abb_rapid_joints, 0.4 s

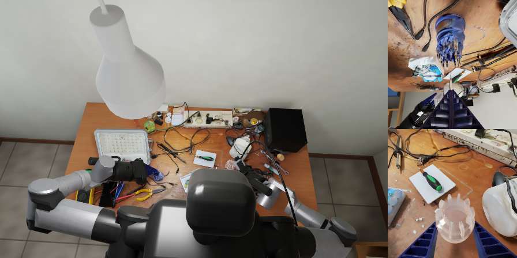R joints -8 -63 42 -124 -20 27 -64, 345 -140 82, 60 52 -61, 66 -75 0, 49. L joints -32 97 -69 -113 156 24 18, 287 237 124, 24 -62 -74, 94 34 2, 2. Camera -20 29 1246, 44 3 -90, 6 -100 0
T_ROB_R: MoveAbsJ [-7.7,-63.2,41.6,-124.1,-20.2,26.8,-63.8], vmax, fine, tool0;
T_ROB_R: g_MoveTo 49.0;
T_ROB_L: MoveAbsJ [-31.7,97.1,-68.6,-113.0,156.4,24.4,17.8], vmax, fine, tool0;
T_ROB_L: g_MoveTo 2.5;

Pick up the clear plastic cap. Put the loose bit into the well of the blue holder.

T_ROB_R: g_MoveTo 35.5;
T_ROB_L: MoveAbsJ [-24.9,95.7,-63.5,-108.7,165.3,28.9,27.7], vmax, fine, tool0;
T_ROB_L: g_MoveTo 0.0;
